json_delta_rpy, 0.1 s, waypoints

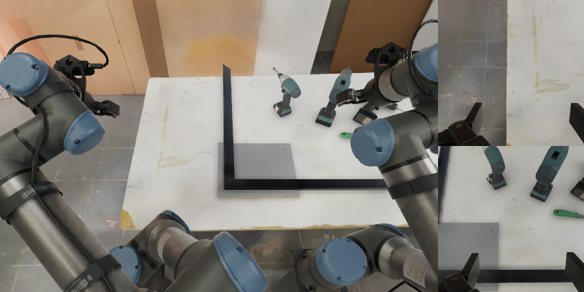R 376 -373 440, 51 0 -86, -3 -100 -1, 87. L 374 362 433, 48 2 -88, -2 -100 -3, 88. Camera -142 26 997, 57 -1 -82, -3 -100 -2

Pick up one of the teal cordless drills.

{"right": {"position": {"x": 72.7, "y": -22.4, "z": 8.6}, "rotation": {"roll": 0.7, "pitch": 5.2, "yaw": -7.4}}}
